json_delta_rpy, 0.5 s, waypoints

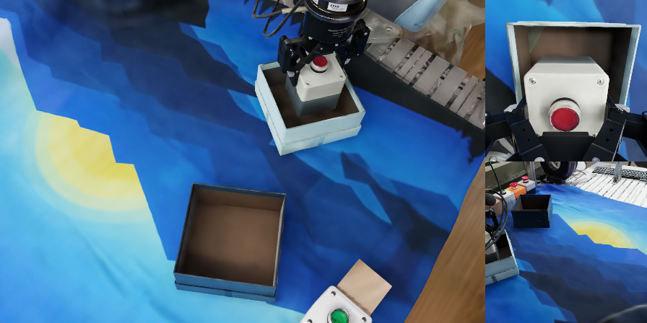R 265 108 101, 0 -1 -100, 83 -56 1, 76. Camera 780 327 755, -40 -28 -87, -62 79 3

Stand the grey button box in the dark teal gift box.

{"arm": {"position": {"x": 118.2, "y": 24.3, "z": 93.5}, "rotation": {"roll": 0.0, "pitch": -0.3, "yaw": 0.0}, "grip": 0.40}}
